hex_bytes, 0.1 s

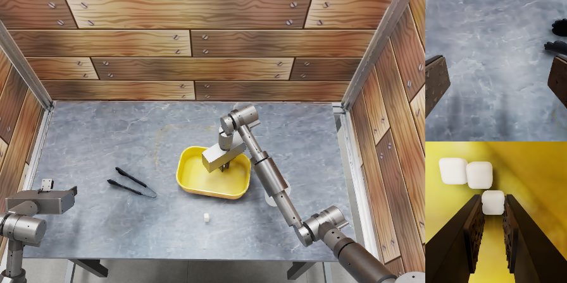R 25 1166 552, -2 100 3, 83 0 56, 14. L -478 1041 412, 2 81 59, 100 -1 -1, 78. Camera 1188, -1 87 49, 100 1 0

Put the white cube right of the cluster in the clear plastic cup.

7CA80B73880A7D9832DF9800800800800800800000
